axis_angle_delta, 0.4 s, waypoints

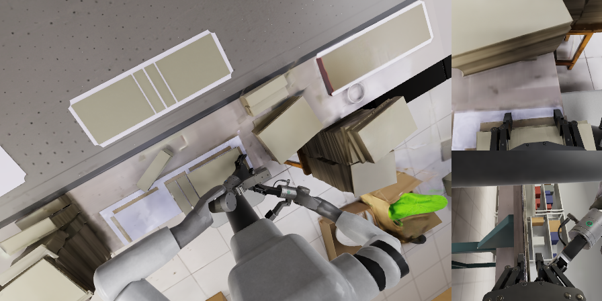R 139 -86 5, 64 77 0, -1 0 100, 16. L 240 -124 15, 1 -65 -76, -100 0 -1, 60. Camera 522 8 810, -23 -9 -97, -44 -88 19

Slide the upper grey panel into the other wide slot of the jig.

right position: 0.0 0.0 0.0; rotation: 0.89 0.19 0.40 0.4; gripper: 1.7
left position: -0.1 2.6 -0.2; rotation: 0.41 0.64 0.65 0.8; gripper: 6.0
